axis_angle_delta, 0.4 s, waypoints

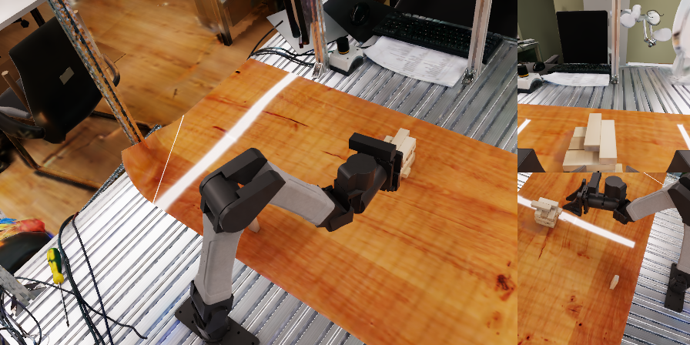R 512 -120 96, 98 10 -15, 10 -99 -1, 43. Camera -165 -516 1002, 41 53 -74, 63 -76 -19

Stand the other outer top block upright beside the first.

position: 3.9 -0.2 -1.7; rotation: 0.08 -1.00 -0.03 4.7; gripper: 4.2
